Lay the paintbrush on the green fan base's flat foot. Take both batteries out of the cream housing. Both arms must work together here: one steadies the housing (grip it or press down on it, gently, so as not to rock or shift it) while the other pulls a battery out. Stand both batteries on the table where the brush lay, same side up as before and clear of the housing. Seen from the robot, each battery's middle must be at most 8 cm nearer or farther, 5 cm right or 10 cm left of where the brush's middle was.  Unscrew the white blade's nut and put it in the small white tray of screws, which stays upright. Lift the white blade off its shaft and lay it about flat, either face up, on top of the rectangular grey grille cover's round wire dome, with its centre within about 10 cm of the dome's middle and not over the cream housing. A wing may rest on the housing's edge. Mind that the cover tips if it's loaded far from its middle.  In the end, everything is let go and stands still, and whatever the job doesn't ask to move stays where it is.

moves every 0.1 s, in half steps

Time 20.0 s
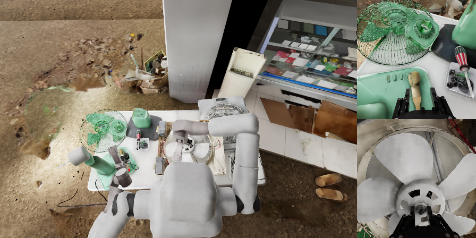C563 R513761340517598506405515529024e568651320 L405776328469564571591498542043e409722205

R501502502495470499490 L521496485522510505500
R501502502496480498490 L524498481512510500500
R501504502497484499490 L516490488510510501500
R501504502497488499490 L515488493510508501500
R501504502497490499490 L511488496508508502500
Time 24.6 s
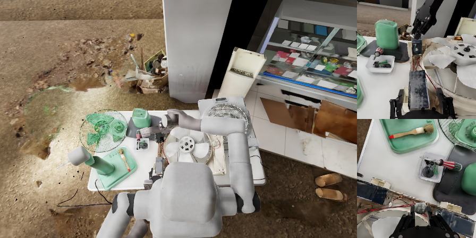C563 R464757345461592492473497596024e563674326 L469769303507528596599483498069e417708191

R448534503494532513490e493576504
R451538504496532512490e491584501
R448544503496530512490
R446548504496530512490
R446554507496532512490
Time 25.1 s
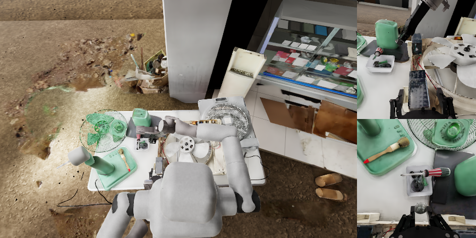C563 R451766350450586504503497600024e560692326 L469769302507528596599483498069e417708191

R445556505496532512490 Le488504507
R462542499497522507490 Le488504507
R467540496496518505490
R465540504497520507490
R466542502497518507490e473556474
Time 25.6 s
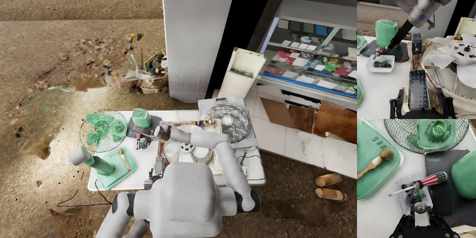C563 R441777353446583514524499597024e553706322 L469769302507528596599483498069e415709192

R477528497499510505490e481540481
R487526494
R492526498
R493528497499502498490
R493524497
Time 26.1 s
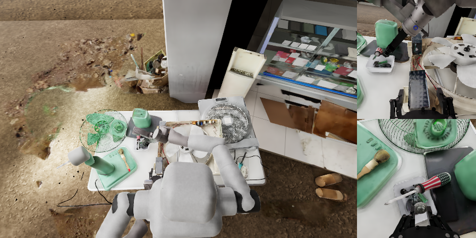C563 R438783352445582516527500596024e550711319 L469769302507528596599483498069e415709192

R493518497
R496518498
R495518496
R495518496500502500490
R495514496e497516490 Le490502506
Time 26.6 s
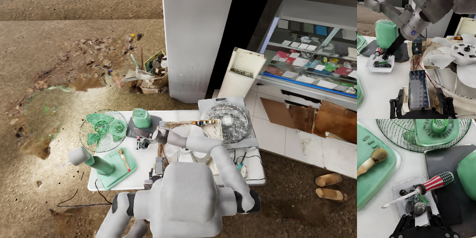C563 R437786353445582516528500596024e548713318 L468769302507528596599483498069e415709192

R498508497 Le490502506
R498502497
hold
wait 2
R500524500
R499546503
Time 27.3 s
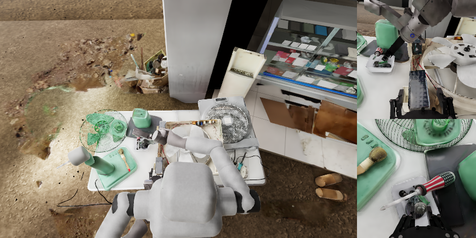C563 R437789353445582516528500596024e547715317 L469769302507528596599483498069e414709193

R501536502
R500512500
R497500499501500502514
R497500499501500502509
R500500500500500500506
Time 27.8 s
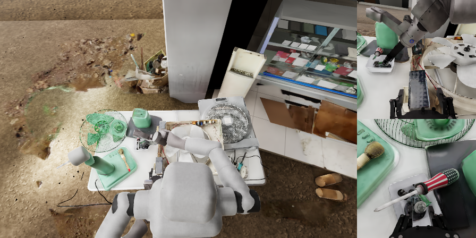C563 R437793353445582516528500596032e546716316 L469769302507528596599483498069e414709193

hold
hold
hold
hold
hold
R507470496
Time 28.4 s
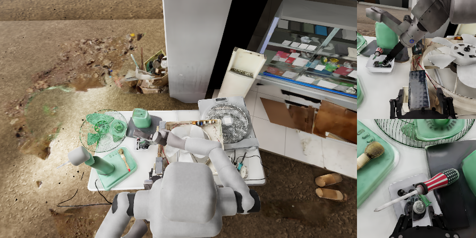C563 R437792352446582516529500596032e546715316 L469769302507528596599483498069e414709193

R513442490
R511430491
R521440488497500495495
R530446484496502489495
R540460481495504480489e504488507
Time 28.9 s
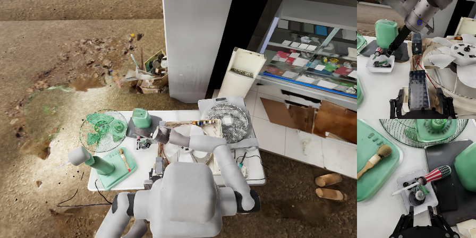C563 R444779349452587515530500595026e552711320 L469769302507528596599483498069e414709193

R547474477492506472491
R547482474490506468486
R542482473490506471491
R546484475491506470490
R554486489496504465494e472388524
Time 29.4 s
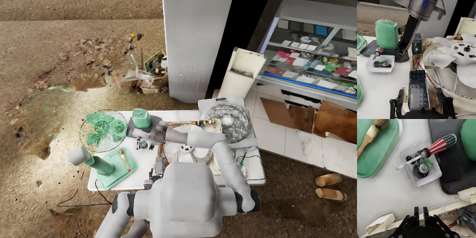C563 R457775340479598506536502593006e548702322 L469769302507528596599483498069e414709193

R545502497499502475492e478420513
R533516508504502484500
R524528502502502492500 L500516504
R512526497 L503530510
R508526498e497480502 L504530511
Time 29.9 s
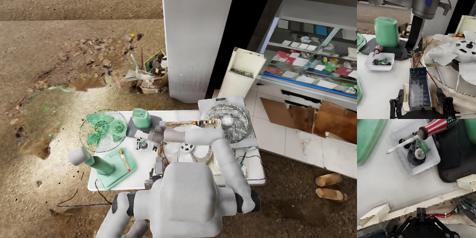C563 R463780340489599507537498593000e546694324 L469773303507529596599484498069e415712194

R505522497e494472501 L504524511502502499500
R506508506 L502514508
R501504502 L501510506
R500504500 L501510506
R500506500 L502512508
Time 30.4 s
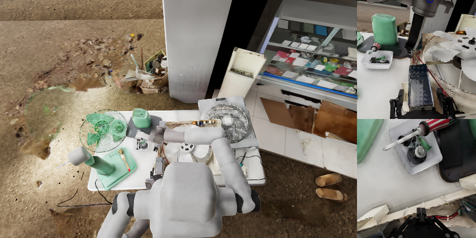C563 R464782340489599507537497593000e545691324 L469777305508528596599483497069e416715195

R500506500 L502512508
R502508499 L502512508
R500506500 L503510505
R500504500 L502504503
R500504500
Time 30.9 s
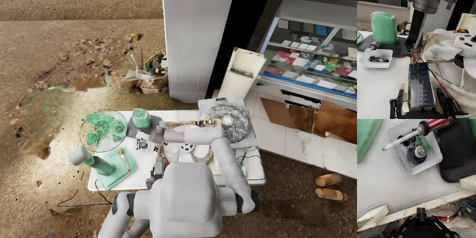C563 R464783340489599507537497593000e545691324 L469779306508528596599484497069e417717196

R502504499 L503500501502500499460
R502504499 L503500501502500499460
R502504499 L503500501502500499473
L498500501500498500484
L498500501500498500484
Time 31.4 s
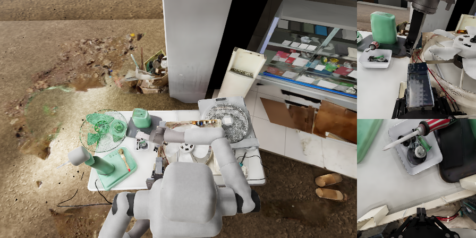C563 R464783340489599507537498593000e545691324 L470779306508528596598483497047e418718196

L498500501500500500484
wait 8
R502504499
R502504499
R502504499
R502504499
R502504499
R502504499 L501494502
R502504499 L503488505
R502504499 L504482507
R502504499 L505478509
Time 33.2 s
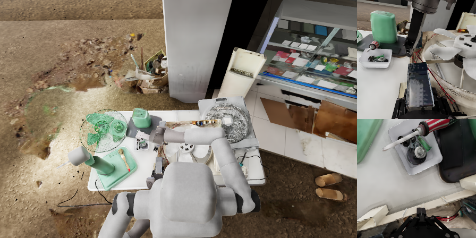C563 R464783341489599507537497593000e545691324 L470779306508530595599484497047e418717195

R502504499 L505480509
R502504499 L506482506
R502504499 L506482506
R502504499 L504482507
R502504499 L504482507
R502504499 L506482506
R502504499 L505484504
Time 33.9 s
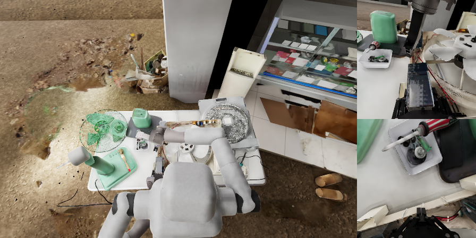C563 R464783341489599507537497593000e545691324 L470778307508530595599484497047e417717195

R502504499 L505486504
R503504498 L505488504
R503504498 L505492504
R501504497 L504494502
R501504497 L503496501
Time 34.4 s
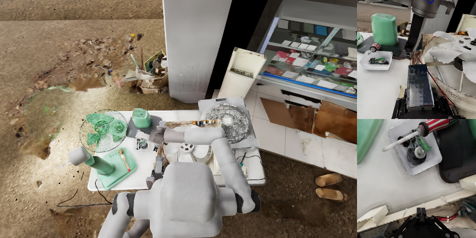C563 R464783341489599507537497593000e545691324 L470776308507528596599483497047e418717195

R503504498 L504500500
R502504499 L502508496
R502504499 L494516494
R502504499 L495512496
R502504499 L496508498
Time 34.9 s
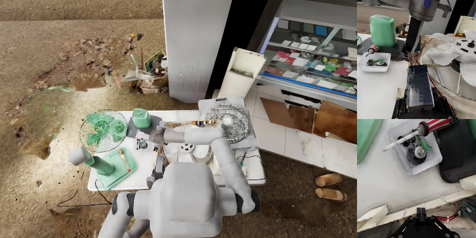C563 R464783341489599507537497593000e545691324 L471776308508527596598483496047e417717195

R502504499 L498506497
R502504499 L499504498
R502504499 L499504498
R502504499 L499504498
R502504499 L491484496
R502504499 L483464494
R502504499 L481440495
R502504499 L485424498
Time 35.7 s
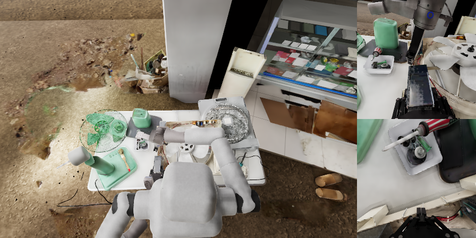C563 R464783341489599507537497593000e545691324 L468769306508529595599483497047e413711195

R502504499 L490436499
R506474499 L472466496502500503490
R511444498 L454486493502500508490
R509422504e517432509 L442488493503500510490
R506442506e508438505 L463488497504500507490
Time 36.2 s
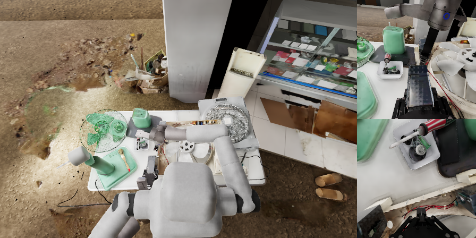C563 R465774340489599506537499593000e548684325 L458763305506528596599488498047e405702196

R511448507504498502500 L456494496502500508490e451474532
R519444500502496503500 L439496492503502510490e436464545
R521434499503496505500 L430498493504504514490
R512456500e523452500 L460498496503502510490
R528470488504494511500e555458502 L463510489502500508490
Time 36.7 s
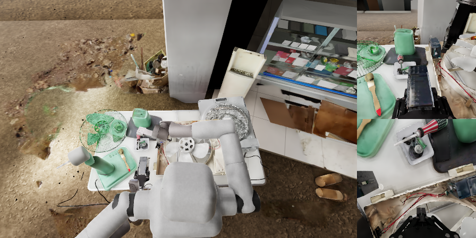C563 R469762339485599507535499594000e556674326 L445763303503527596600496498047e395695203

R550470479507490519500 L452520482502500508490e462486542
R553472480506490517500 L450524483501502509490e457488549
R549478477507490519500 L476538479
R550482470506488522500e605488484 L486552473
R558484468504488523500e608492475 L487562471
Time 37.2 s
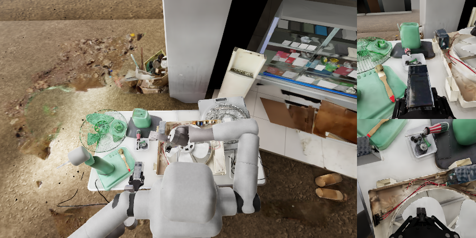C563 R482758333466594510526499597000e580671324 L436774296502527596600500497047e392695207

R561482470507486524500 L493558481e512542500
R565482468507486524500 L497556490e513546502
R559484469505490520500 L501546497
R559486469505490520500 L503532501
R560484468506490522500 L502522503
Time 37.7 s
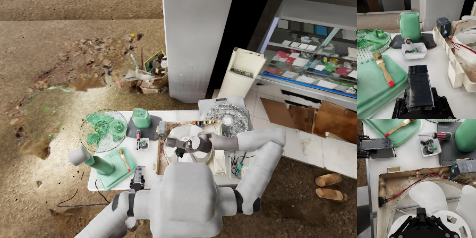C563 R497754325447584511514496599000e607674311 L435786294503527596600501497047e395704206

R561486470505492520500e602524413 L502516503
R554490473507492526500e596532400 L502508503
R549494473505494532500
R554500470502494534514 L503500501502500499518
R555500472501496537506 L503500501502500499518
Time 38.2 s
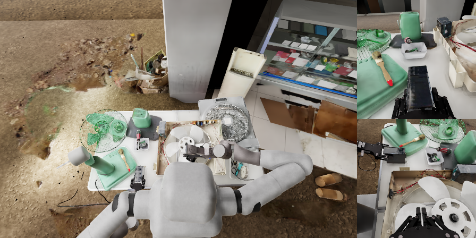C563 R509752317425565509506493600005e629680285 L435787295502526597600500498055e397706206

R563508469501498525506 L502500499500500500514
R568514466498500513500
R561508470499500510500
R560510468501502506508 L500474500
R563514469501502502508 L502448503
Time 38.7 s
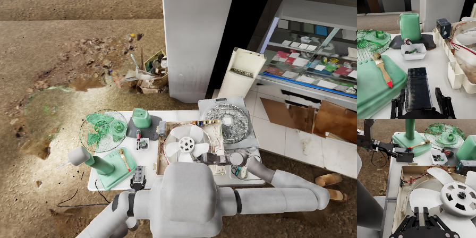C563 R525755308418557507504493600011e636685256 L436784295502526597600500498063e395704206

R561512466500502500505 L500432507
R543508481 L499452505
R543508481500502496506e492484449 L506466517497500499500e472478531
R554510473499500491506e490476441 L511466531495500499500e466484541
R563516465498500489500 L521460539493502497500
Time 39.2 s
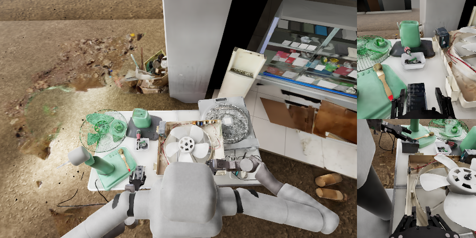C563 R538758300420560507503494600019e634683238 L438773299503529596600499497063e389697212

R542510477499502494500 L515472528
R543508479501502497507 L517480536495502499500
R554510470502498499507 L524486551489500497500e485512533
R565516468499502498505e482462459 L533476567492502495500e488522531
R545512482e492464484 L523480547
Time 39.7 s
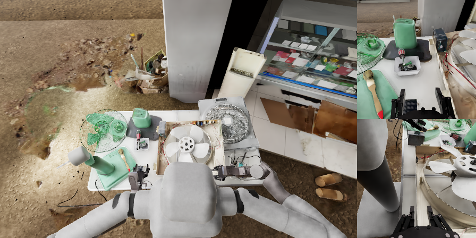C563 R550761293421562506503494600026e631679226 L443769310504536593600497497063e386698218

R522508489 L523482547503500498500
R504500500 L528484558506500499500
R499498503 L532478569510500494500
R500498504 L518484545507498496500
R500498504e504484514 L517486544505498497500
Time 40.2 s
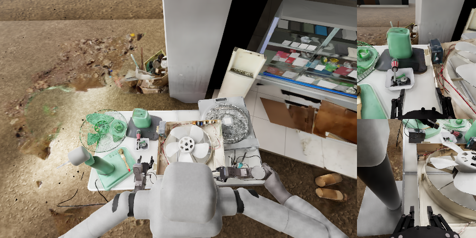C563 R552761292422562507504494600026e630676226 L449766322505532594600495496063e390709217

R499498503e505482516 L526486555
L531480568504500495500
L520482544504498495500
L518484545501498497506
L526488555496500498506
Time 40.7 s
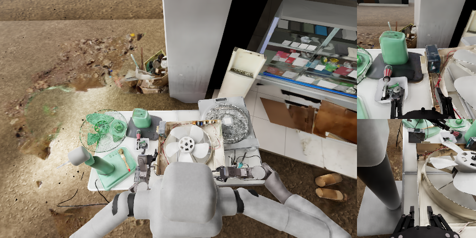C563 R552761292422562506504494600026e631674227 L455764334506533594600493496067e396721219

Re504484514 L532476569500500496500
Re504484514 L520480544
L518486545493500497500
L525496557482502497500
L525480569485502495500
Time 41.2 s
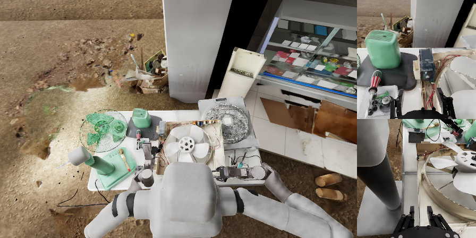C563 R552761292422562506504494600026e631673229 L462763346509543590599490495069e405735227

L514478559482502497500
L508486549471502499500
Re503486512 L511486561477502497500
Re503486512 L514484573491500496500
R502502496 L507494559493500497500
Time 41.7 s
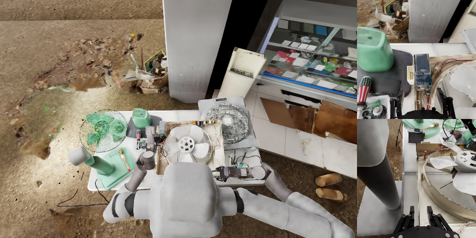C563 R552761292422562506504494600026e632671230 L467763359513559579599487494069e416747244

R500500500 L507498547
L503500545501500497500
L505502536
L506502529498500497500
L508502521
